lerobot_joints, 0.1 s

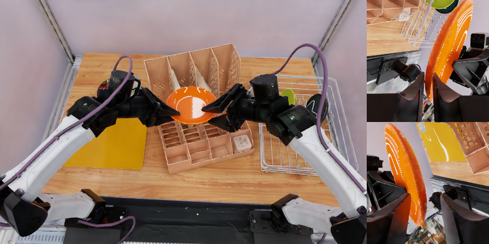R joints 31 64 67 -36 -20 78, 237 -62 306, 49 69 -53, -33 -42 -85, 42. L joints -33 68 70 -39 20 -82, 232 44 306, 43 -70 -57, 40 -42 82, 7. Camera -189 -7 953, 52 3 -85, 3 -100 -2
{"right_j1.pos": 30.8, "right_j2.pos": 64.2, "right_j3.pos": 66.9, "right_j4.pos": -36.4, "right_j5.pos": -20.4, "right_j6.pos": 78.2, "right_grip.pos": 50, "left_j1.pos": -33.3, "left_j2.pos": 68.2, "left_j3.pos": 70.3, "left_j4.pos": -38.8, "left_j5.pos": 20.1, "left_j6.pos": -81.6, "left_grip.pos": 8}

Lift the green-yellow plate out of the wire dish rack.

{"right_j1.pos": 20.7, "right_j2.pos": 62.0, "right_j3.pos": 74.8, "right_j4.pos": -53.0, "right_j5.pos": -25.6, "right_j6.pos": 67.0, "right_grip.pos": 49, "left_j1.pos": -29.6, "left_j2.pos": 62.6, "left_j3.pos": 66.0, "left_j4.pos": -39.5, "left_j5.pos": 19.0, "left_j6.pos": -82.2, "left_grip.pos": 0}
